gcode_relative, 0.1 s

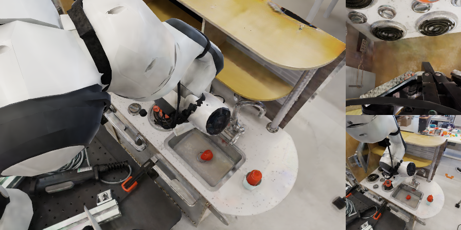R 569 61 183, 19 78 -59, -97 23 -2, 0. Camera 242 -355 897, 33 38 -87, 76 -65 0

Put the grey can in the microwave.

G91 G1 X-0.7 Y-4.3 Z-6.9 A0.3 B0.1 C0.7 S40.4
